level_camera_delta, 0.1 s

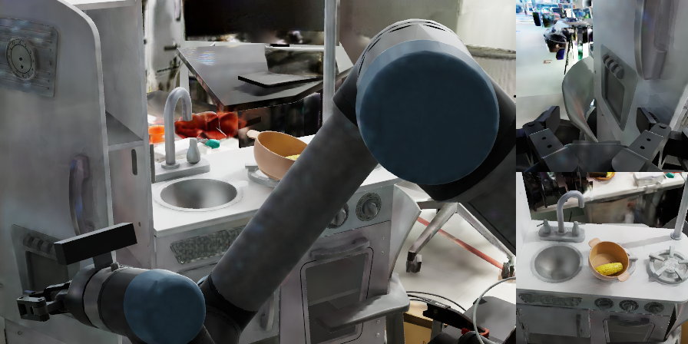R -259 518 922, -58 33 74, 79 1 62, 85. Camera 835, 0 36 93, 100 0 0

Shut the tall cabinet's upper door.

R512502523502494501501
